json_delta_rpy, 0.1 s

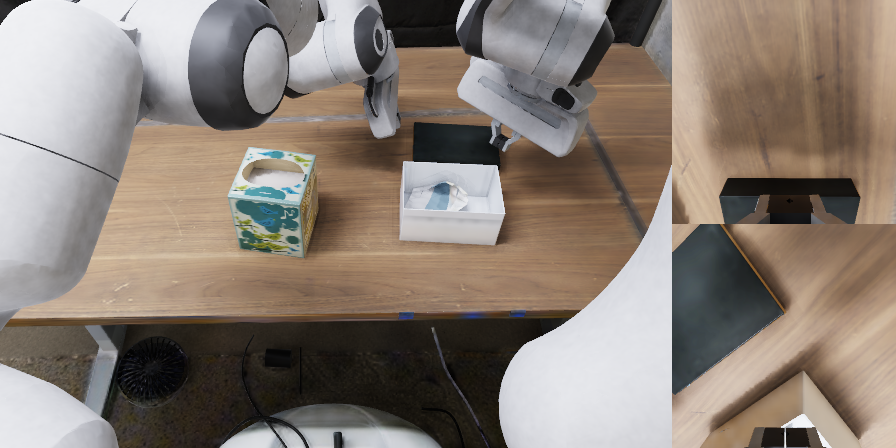R 539 -290 121, -6 22 -97, -69 -71 -11, 1. L 670 -132 69, -6 -36 -93, 99 -13 -1, 0. Camera -127 -16 695, 66 0 -76, -2 -100 -2

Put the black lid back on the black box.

{"right": {"position": {"x": 11.7, "y": -9.5, "z": -3.9}, "rotation": {"roll": 1.1, "pitch": 1.1, "yaw": -6.9}, "grip": 0.02}, "left": {"position": {"x": 0.0, "y": -0.3, "z": -2.0}}}
